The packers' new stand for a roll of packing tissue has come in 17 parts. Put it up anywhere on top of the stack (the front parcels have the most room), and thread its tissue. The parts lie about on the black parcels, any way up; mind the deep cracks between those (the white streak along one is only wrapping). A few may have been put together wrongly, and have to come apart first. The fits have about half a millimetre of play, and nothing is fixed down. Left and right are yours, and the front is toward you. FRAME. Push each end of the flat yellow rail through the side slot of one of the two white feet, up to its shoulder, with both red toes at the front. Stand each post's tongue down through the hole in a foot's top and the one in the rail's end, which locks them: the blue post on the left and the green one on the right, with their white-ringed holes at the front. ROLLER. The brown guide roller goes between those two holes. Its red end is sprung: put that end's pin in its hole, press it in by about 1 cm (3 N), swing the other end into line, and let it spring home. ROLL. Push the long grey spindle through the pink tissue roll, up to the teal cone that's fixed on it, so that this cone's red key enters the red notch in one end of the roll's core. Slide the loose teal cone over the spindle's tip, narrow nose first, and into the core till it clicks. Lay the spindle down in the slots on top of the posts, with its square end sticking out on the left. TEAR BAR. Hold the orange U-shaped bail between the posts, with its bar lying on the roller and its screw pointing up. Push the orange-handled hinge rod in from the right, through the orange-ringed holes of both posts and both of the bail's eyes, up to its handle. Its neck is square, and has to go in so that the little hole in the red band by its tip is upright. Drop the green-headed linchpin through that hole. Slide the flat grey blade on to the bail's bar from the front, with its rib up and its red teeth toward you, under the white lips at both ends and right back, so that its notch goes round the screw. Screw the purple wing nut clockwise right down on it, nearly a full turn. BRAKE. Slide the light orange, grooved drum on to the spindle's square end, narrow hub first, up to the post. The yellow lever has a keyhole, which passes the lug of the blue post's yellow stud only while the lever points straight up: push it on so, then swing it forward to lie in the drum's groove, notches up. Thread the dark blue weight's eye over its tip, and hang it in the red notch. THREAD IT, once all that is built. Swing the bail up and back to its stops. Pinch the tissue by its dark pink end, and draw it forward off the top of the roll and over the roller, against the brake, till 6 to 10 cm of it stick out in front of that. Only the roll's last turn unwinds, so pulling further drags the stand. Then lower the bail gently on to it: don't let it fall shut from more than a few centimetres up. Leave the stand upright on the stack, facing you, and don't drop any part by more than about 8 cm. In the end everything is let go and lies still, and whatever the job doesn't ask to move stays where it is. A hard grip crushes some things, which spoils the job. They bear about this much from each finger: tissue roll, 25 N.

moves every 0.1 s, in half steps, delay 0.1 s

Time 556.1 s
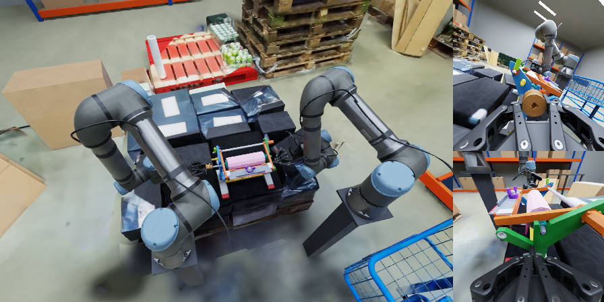C553 R557758424415550482480500598000 L475745412598501521519461410047

L504500499
L508500500
L510500501
L512500503
L512500501
L512500501
L512500501
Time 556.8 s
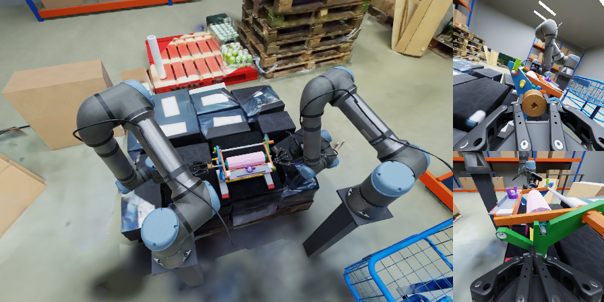C553 R557758424415550482480500598000 L478745412598501521519461410047

L514500502
L512500501
L510500501
L510500503
L512500503
